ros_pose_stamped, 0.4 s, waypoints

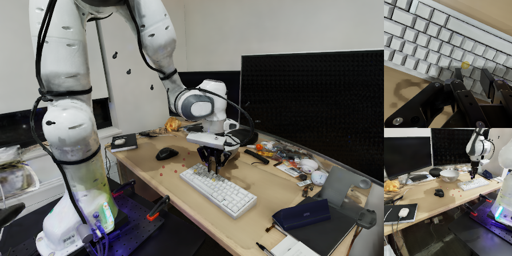R 372 -227 81, -2 1 -100, -8 100 1, 30. Camera -217 -560 503, 76 56 -34, 58 -81 -4
pose: {position: {x: 0.3721, y: -0.2267, z: 0.0809}, orientation: {x: 0.041, y: -0.999, z: -0.007, w: 0.009}}
gripper: {position: 0.0303}

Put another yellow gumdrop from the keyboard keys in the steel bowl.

pose: {position: {x: 0.3698, y: -0.2281, z: 0.0451}, orientation: {x: 0.041, y: -0.999, z: 0.000, w: 0.001}}
gripper: {position: 0.0312}
